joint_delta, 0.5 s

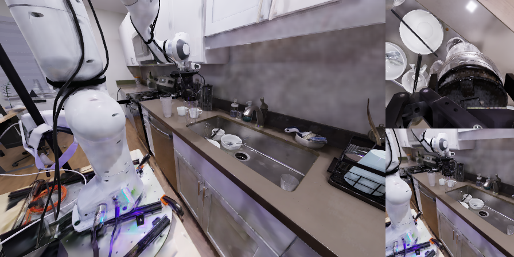R joints 7 -2 21 -124 -5 126 -4, 490 249 224, 8 -3 -100, -58 81 -7, 84. Camera 29 -416 412, 53 72 -45, 80 -60 -1

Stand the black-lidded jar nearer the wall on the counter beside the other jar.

R552558545583461456624471
